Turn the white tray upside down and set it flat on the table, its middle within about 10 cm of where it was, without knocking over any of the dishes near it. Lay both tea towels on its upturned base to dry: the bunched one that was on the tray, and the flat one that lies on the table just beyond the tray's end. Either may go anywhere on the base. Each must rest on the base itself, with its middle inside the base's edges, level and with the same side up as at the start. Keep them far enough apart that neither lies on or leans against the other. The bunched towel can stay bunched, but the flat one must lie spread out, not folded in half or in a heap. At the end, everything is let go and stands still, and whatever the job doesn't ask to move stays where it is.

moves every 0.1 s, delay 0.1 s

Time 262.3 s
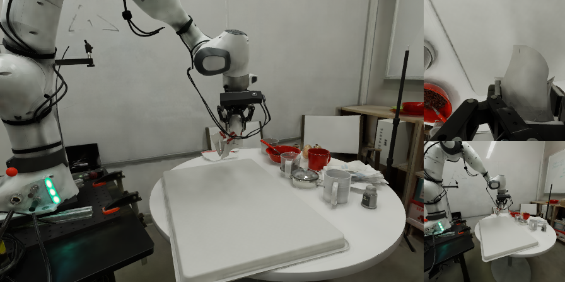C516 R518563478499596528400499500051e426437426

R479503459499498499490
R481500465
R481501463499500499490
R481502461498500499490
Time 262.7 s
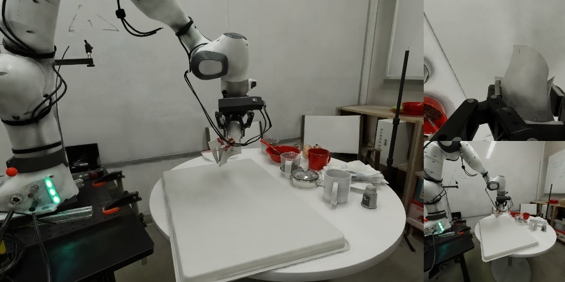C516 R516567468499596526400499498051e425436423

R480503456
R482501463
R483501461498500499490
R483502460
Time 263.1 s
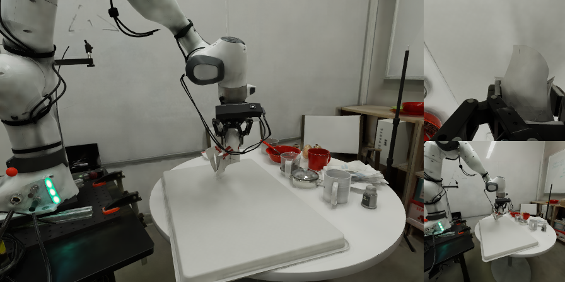C516 R513571457499597524400499498051e425436420

R482504456497500499490
R483501464
R483502463497500499490
R482503461497499499490
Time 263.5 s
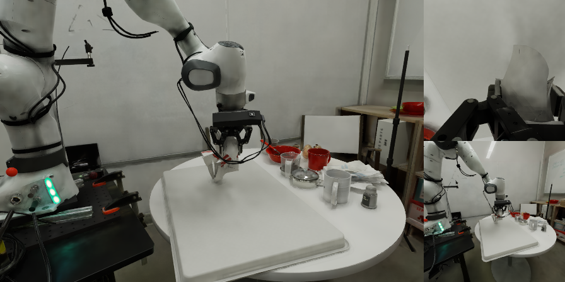C516 R511575447499597522400499499051e425435418

R481505455496499499490
R483502462497499499490
R483503461496499499490
R484505460496499499490
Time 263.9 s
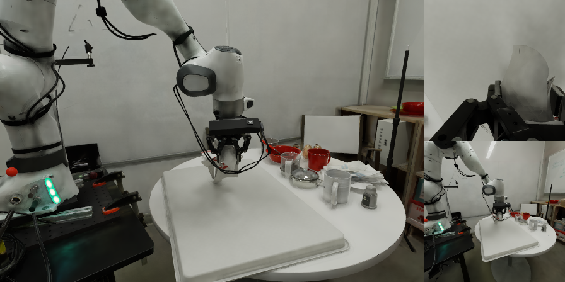C516 R509579436499598520400499499051e425435416

R483508455495499499490
R485505463495499499490
R485508462495499500490
R486511461495498500490
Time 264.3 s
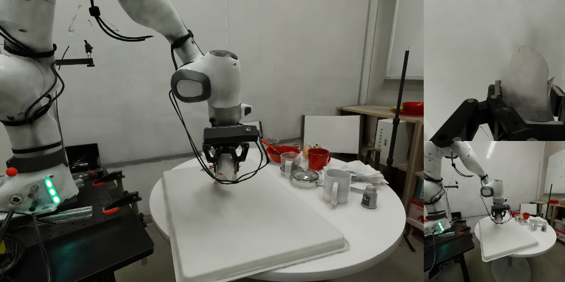C516 R506583424500599517400500500051e426436413

R486515456495498500490
R488512463496499500490
R488514462495499500490
R488516461495499499490
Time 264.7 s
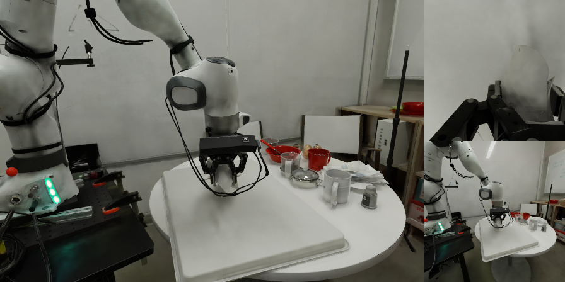C516 R504588414499599513400499500051e428437411

R487518458494498499490
R488514465495498500490
R488516464495499500490
R489517464495499500490
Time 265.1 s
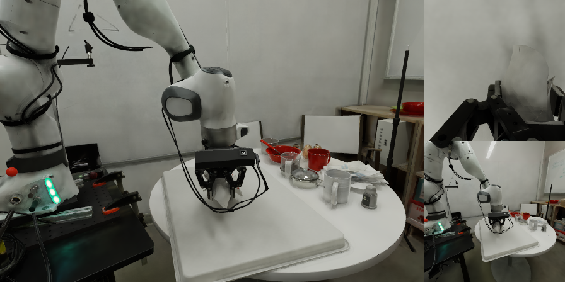C516 R502593404500600510400500499051e431439409

R489519461495499500490
R489521462495498500490
R490520467495498500490
R492517473495498500490
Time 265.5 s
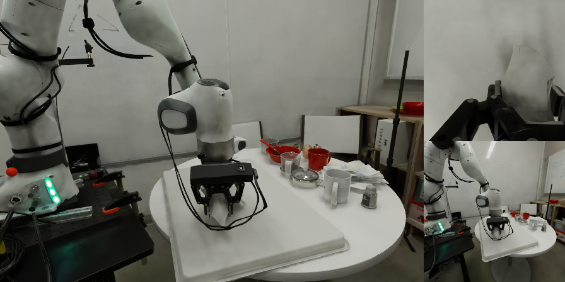C516 R499601393500600506400500500051e435443406

R495513478496498500490
R497507485497499500490
R499504486
R499502487
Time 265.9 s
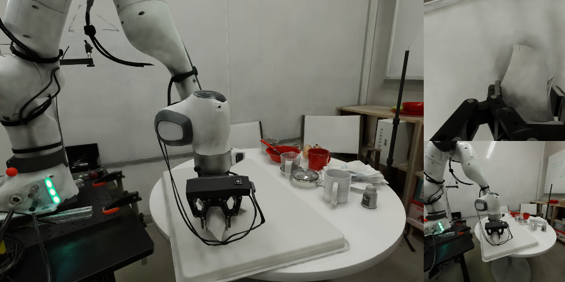C516 R497605390500600503400500499051e438446405

R499502487497498500490
R499502487497498500490
R499503487497499500490
R499503487
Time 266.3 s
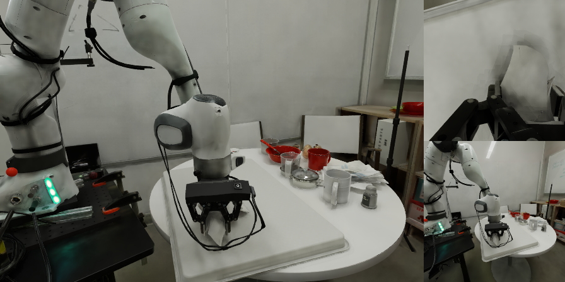C516 R497607387500600502400500499051e440448404

R499502488
R499500490498499500537
R499498492498498500537
R499498492498498500537
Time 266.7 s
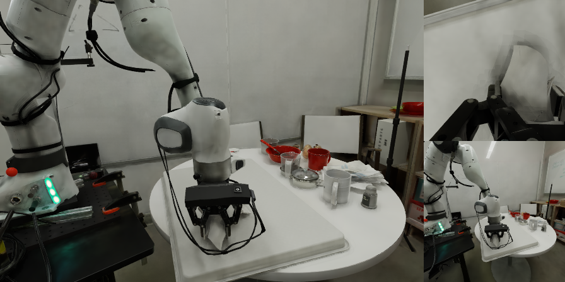C516 R497609386500600501400500500059e440449404

R499497493499498500529
R499496493499499500520
R499496494499499500512
R499496497
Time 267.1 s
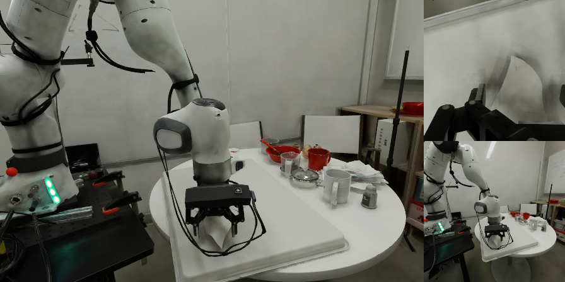C516 R497609384500600500400500499088e441449404

R499496500
R499497501
R499497502
R499497502
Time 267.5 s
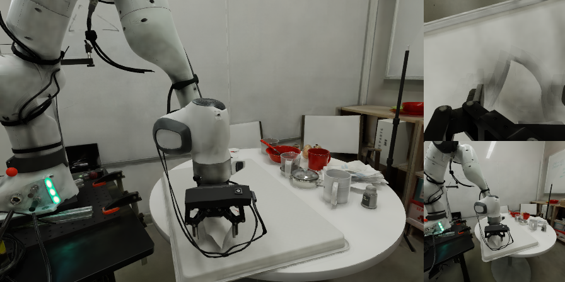C516 R497609384500600500400500498088e441449404

R499497502
R499497502
R498498502
R498499502
R497499501
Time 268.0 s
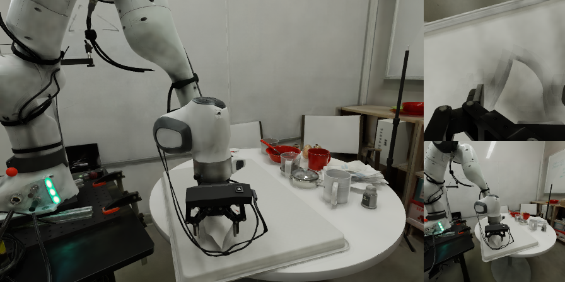C516 R498608384500600500400500498088e440448404

R497500501
R497500500
hold
hold
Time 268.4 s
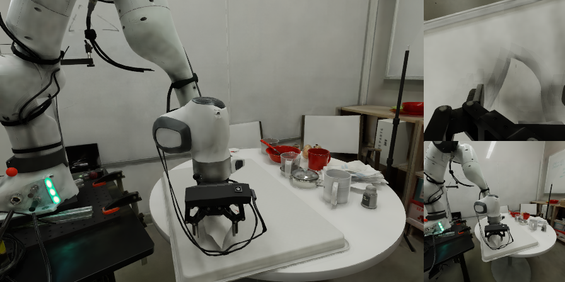C516 R497608384500600500400500498088e440448404

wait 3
R500488501
R500475501
R500454501
R500437501
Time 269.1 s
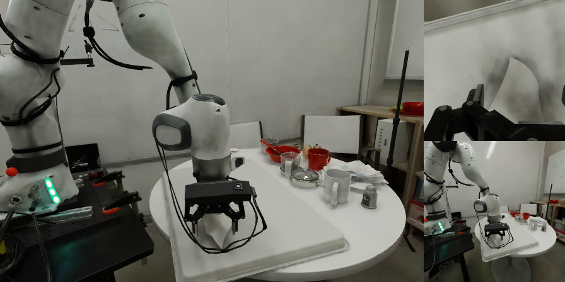C516 R497604384500600500400500497088e436444405

R499426506
R497420511501504499500
R496435524501507499500
R496452535501509499500
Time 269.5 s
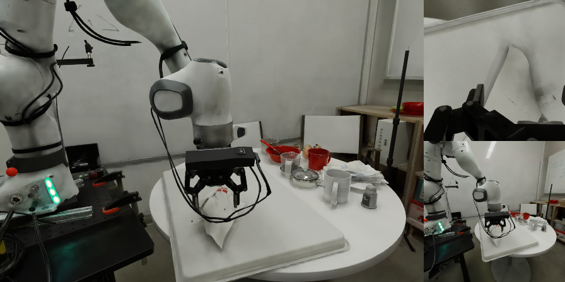C516 R499585385500600500400500498088e425435407

R497468542500510499500
R499485545500511499500
R501495546500512499500
R502500546500513499500
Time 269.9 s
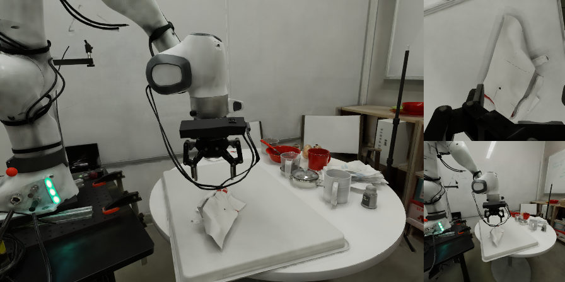C516 R498575399501600502400501507088e415429410

R504501533500510499500
R506501534500510498500
R508501536500510498500
R509501542500512497500
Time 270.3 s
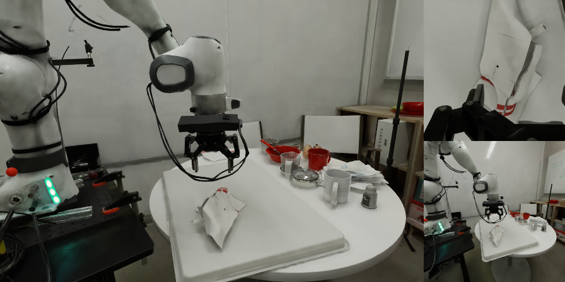C516 R497575410500600502401500516088e414429413

R509501534500509497500
R510502536500510497500
R510502538501511496500
R511503544501512496500
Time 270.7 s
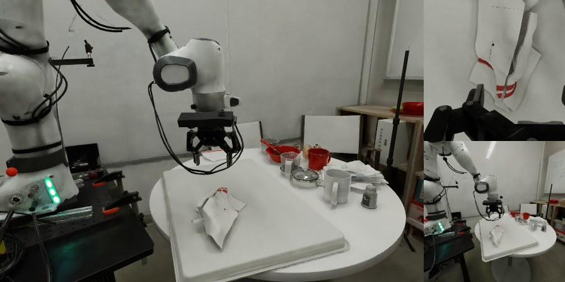C516 R497575422501600502403500525088e413429416

R511503535501509497500
R511504537501510497500
R513505539501511497500
R515506546501512497500
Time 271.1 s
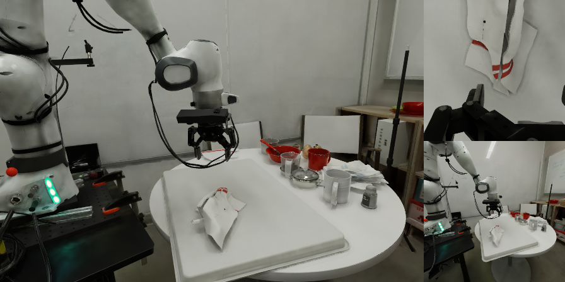C516 R497574433502600503406501533088e413429418

R515506537500510497500
R516508539500510497500
R517509541500511497500
R518509547501512497500
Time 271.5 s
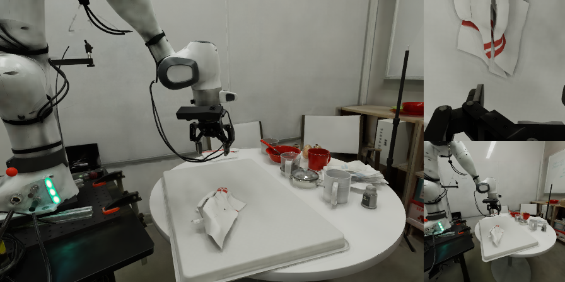C516 R497574444504600503409502541088e413430422

R517509538501509497500
R517509539500509497500
R517510541500511497500
R517509548501512497500
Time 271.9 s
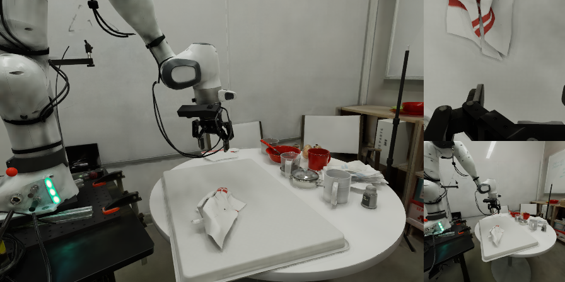C516 R498574455505600504413503549088e414431426

R516509539501509498500
R516510541501509498500
R516511542501511498500
R516512549501512497500
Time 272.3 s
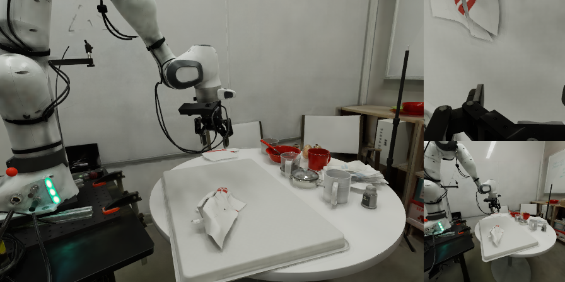C516 R499575466506600504417503556088e416433430

R515512540500509498500
R514513542500509498500
R515514543501510498500
R516514548501511498500
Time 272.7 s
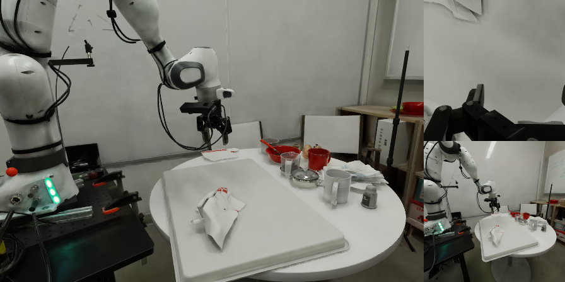C516 R500575478508600504423503563088e417435435

R515513538501509498500
R514515540501509498494
R514516542501510498494
R514517548501511498495
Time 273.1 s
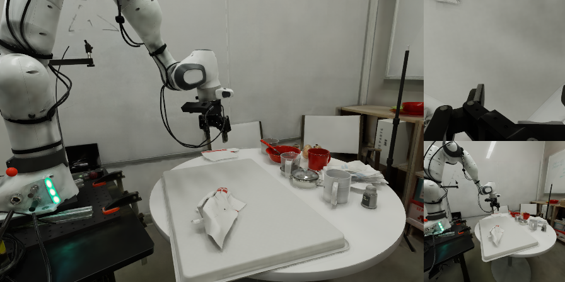C516 R500576490509599505428503569081e418438440

R513516539500509498500
R513517540500509498500
R514518542500509498500
R514519547501510498500
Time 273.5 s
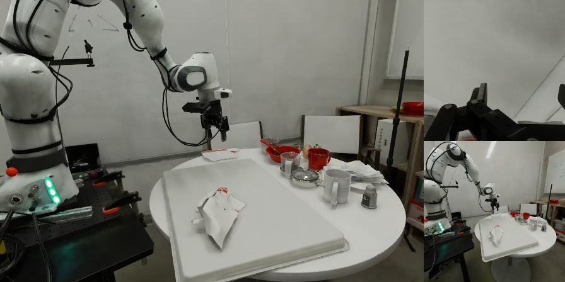C516 R501578501511599506434503575082e419441445

R513518537500508498500
R512520539500509499492
R512520541500510499492
R512521547501511499493
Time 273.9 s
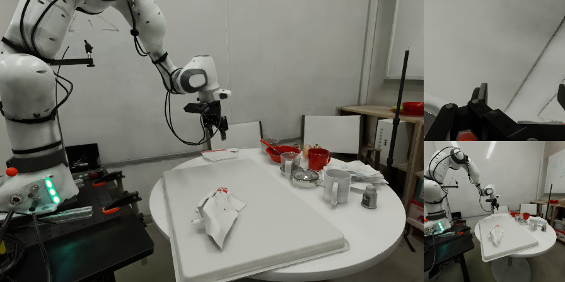C516 R502580512513599507440503580073e420446451

R511519538501508499500
R510521540501508499495
R511522542501509499495
R511523547501511499500
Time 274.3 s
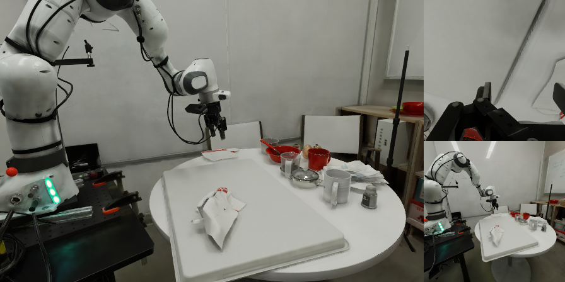C516 R502582524515599508445502584068e421451457

R510521538500509499500
R509522541500509499500
R510522541501509499500
R510522542501509499500
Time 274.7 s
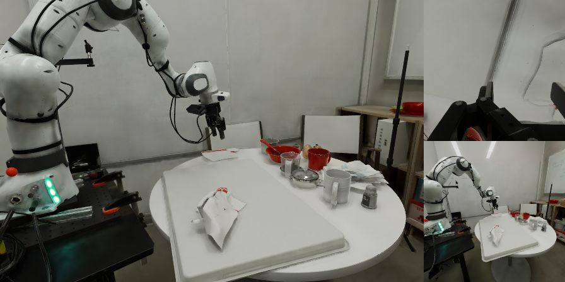C516 R503584533516598508451501587068e421456462

R509522535501508499500
R508522531500507499493
R508521526500507500493
R507519524500506500494
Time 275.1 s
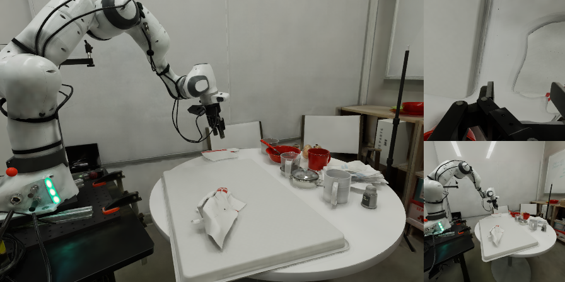C516 R503586544518598508457501590061e421462467

R507518521500506500500
R506518518500505500500
R505518515500504500500
R505518514500504500500
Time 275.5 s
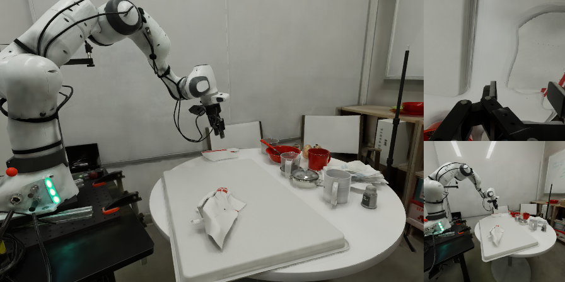C516 R504587548519598508459501591061e421465470

R504518513500504500500
R504517513500504500500
R504517512500504501500
R503517509500504501500
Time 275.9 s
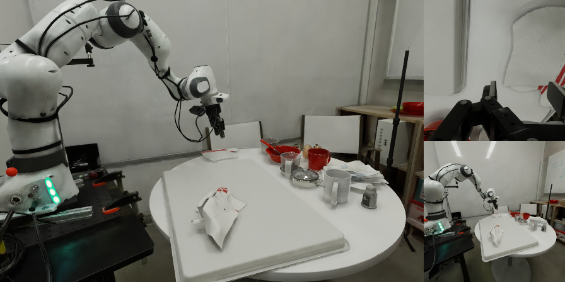C516 R505587551520598508461500592061e421467471

R503516506500503501500
R503516504
R502516504
R502515503
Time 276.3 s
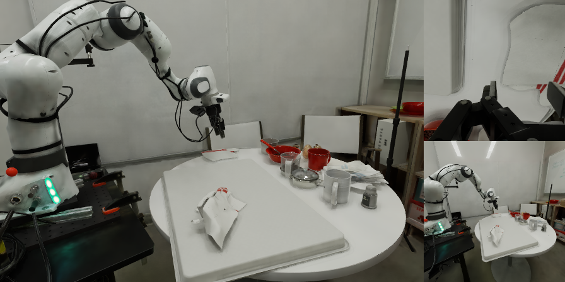C516 R505588552520598508462500592061e421469472

R502514503
R502510503
R501505502
hold
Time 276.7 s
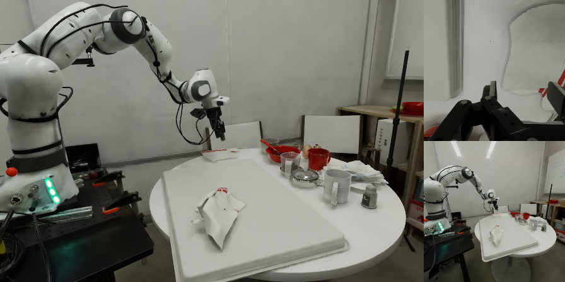C516 R505592552520598507463501593061e422472473

R500498500
R500497499
R499498499
R499498498
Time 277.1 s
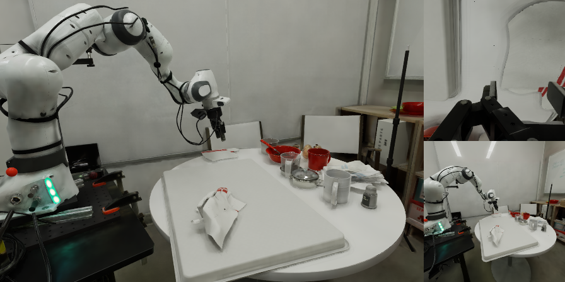C516 R506592553520598507464500593061e422472473

R499499498
R499499498
R498499498
R498499499
R498499499
R498499499
R498499499
R498499499
R498499499
R498499499
R498499499
R498499499
R498499499
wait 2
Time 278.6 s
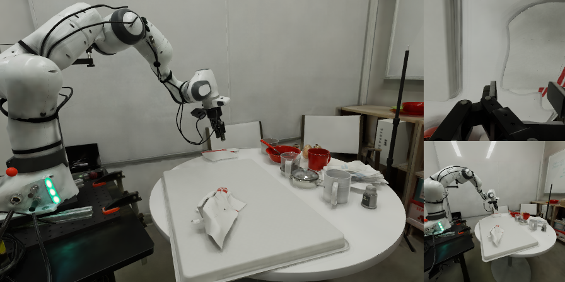C516 R505591552519598507464500593061e422472473

hold
hold
hold
hold
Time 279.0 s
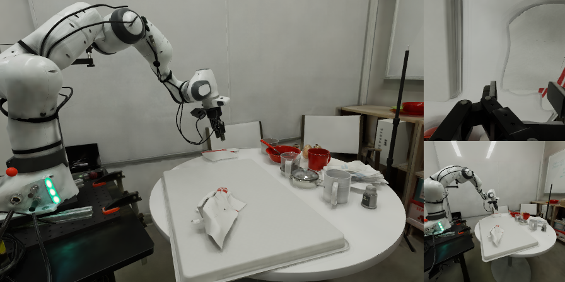C516 R505591552519598507463500593061e422473473

hold
R501513504500502500500
R502526507500504501500
R503540509499505502500
R506549512499507502500
R508551515500508501500
R509541516500507500500
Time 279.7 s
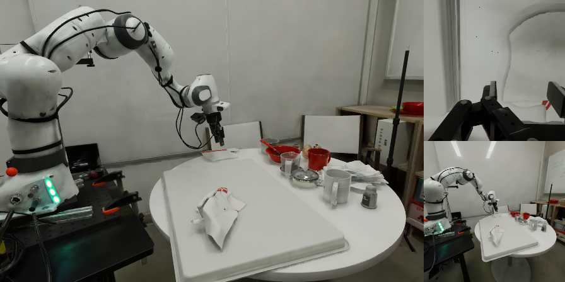C516 R504601552516599505466501594061e423478474

R509536515501506500500
R508529513501505500500
R508526512501504500500
R507523510501504500500
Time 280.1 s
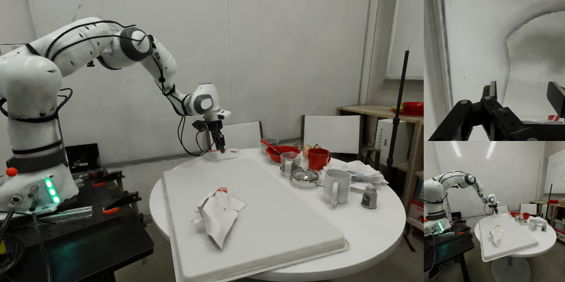C516 R505609554516599505468501595061e425486476

R506521509501504499500
R505520509501503499500
R504518509501503499500
R505518509501503499500
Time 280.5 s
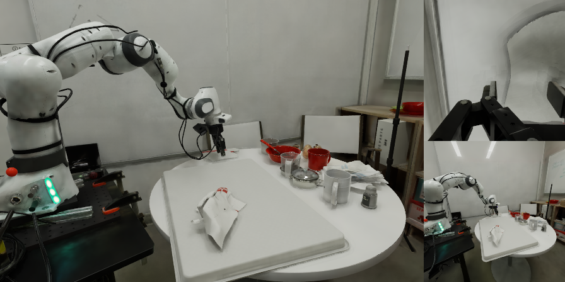C516 R505613554516599504468501595061e426490476

R505518508501503499500
R505516508501503499500
R505513507501503499460
R504510507501503499460
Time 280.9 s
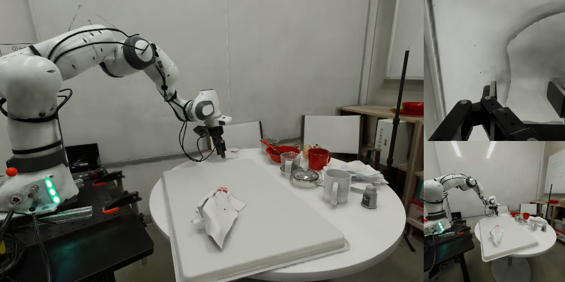C516 R505616554516599504468501595059e426492476

R504508507501503499460
R504509507501503499460
R503509506501504499461
R503509505501503499470
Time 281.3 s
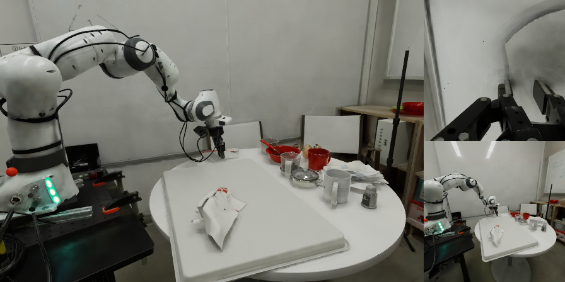C516 R505616555516599505469500595026e426493476

R502507503500502499479
R502506501500501500488
R501505499499500500491
R501505499499500500491
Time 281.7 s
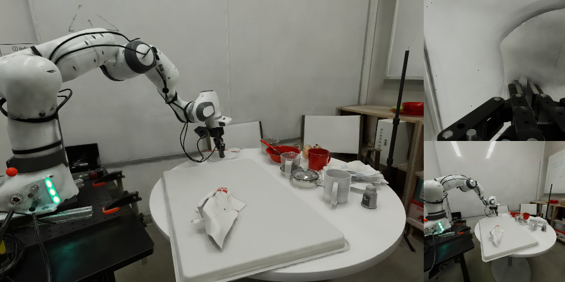C516 R506617556516599505471500596009e426495476

R500505498499500500491
R500505498
R500505498
R500505498
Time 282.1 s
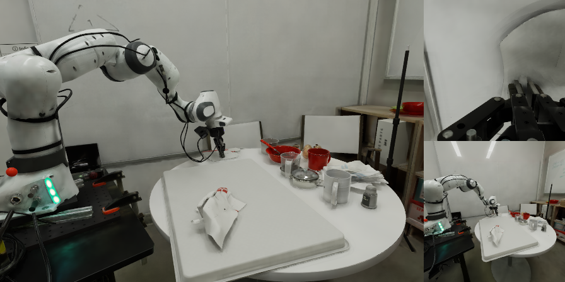C516 R506617557516599505471500596009e427495476

R500505498
R500505498
R500504498
R500504497
R500505497
R500505497
R500505497
R500504497
R500504497
R499494490496500498491
R499483483492500497491
R498469470486500496491
R497455458482500496491
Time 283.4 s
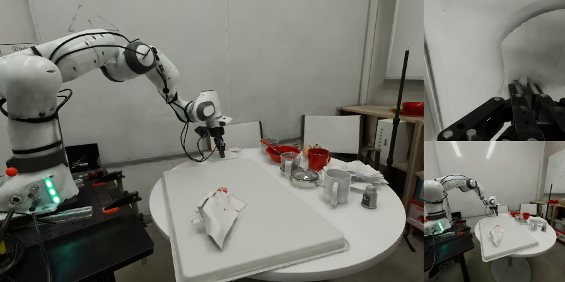C516 R507616555517599502471503596009e426494477

R495453449481501498491
R493456443483502500491
R492464445486503501491
R491471442487503502491
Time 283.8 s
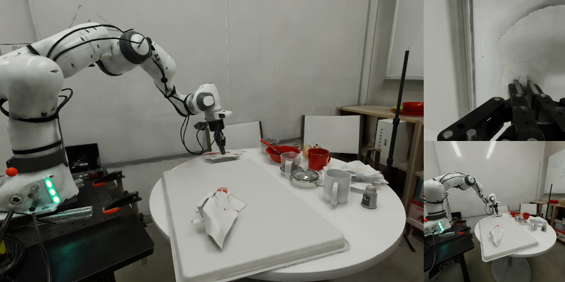C516 R507607544517598486472518594009e423487477

R490476441487503503491
R489478445488502503491
R489479445490502502491
R489480444491501502491
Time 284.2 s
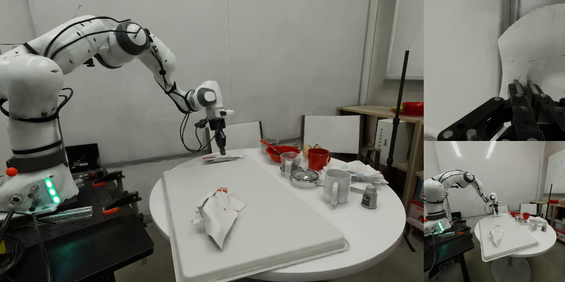C516 R507605530513596476475526593009e423481476

R489480446492501502491
R488481444493500502491
R488482443494500502491
R489484446495499502491
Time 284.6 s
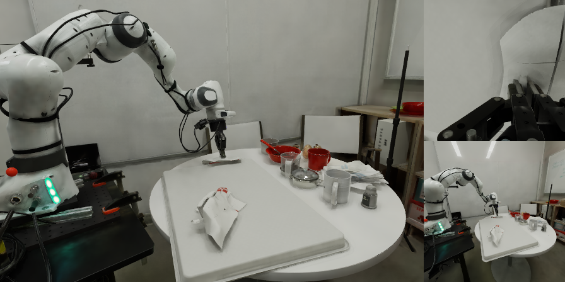C516 R506604517510595469478532592009e423475474

R490486445497498501491
R490488445499497500491
R490489449500496500491
R489490447502496501491
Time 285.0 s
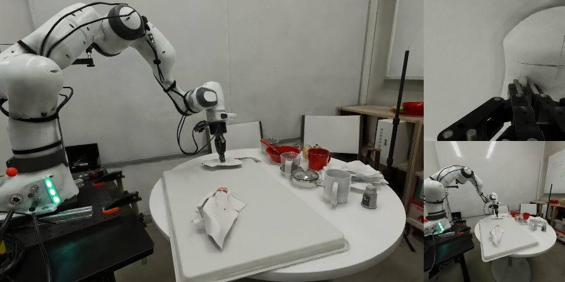C516 R505604503508594466479535591009e423470471

R489491447504496501491
R489490452505496501491
R489491453509496503491
R488492458513495504491
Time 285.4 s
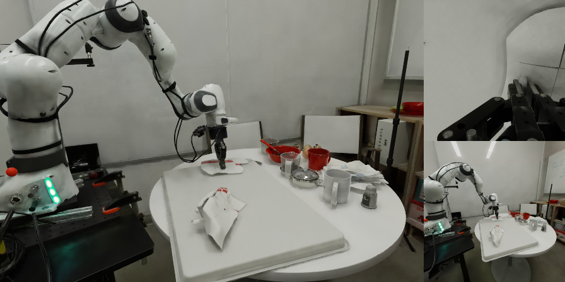C516 R505606490508595469479532592009e425465466

R486492464515496504491
R485492470516497504491
R484491476515497504491
R483492480514497504491
